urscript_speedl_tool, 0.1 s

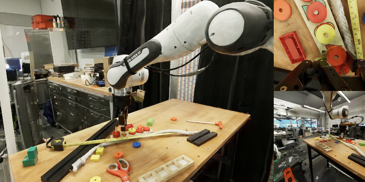R -74 352 743, 0 100 0, -7 0 -100, 36. Camera 407, -1 22 97, 100 3 0

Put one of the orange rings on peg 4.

speedl(in_tool([0.004, -0.002, 0.014, 0.00, 0.00, 0.00]), a=5)
rq_move(255)
